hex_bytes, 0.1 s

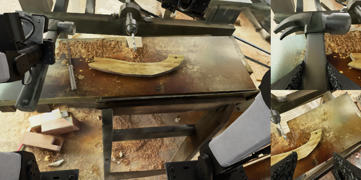R 146 291 462, 24 83 50, 91 -1 -42, 58. L -255 423 453, 2 54 84, 100 5 -5, 33. Camera 549, 4 82 57, 100 -5 0

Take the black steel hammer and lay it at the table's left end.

80080080080080080060E7F576880E82E7F67DFFE9
